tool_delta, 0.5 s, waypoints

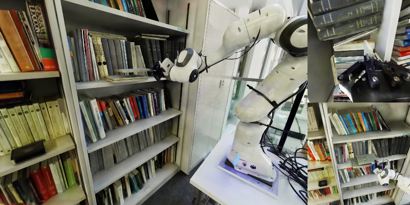R -16 65 904, -65 -2 76, -1 100 2, 11. Camera 567, 0 32 95, 100 -2 0

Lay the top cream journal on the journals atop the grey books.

R420314476512497501489
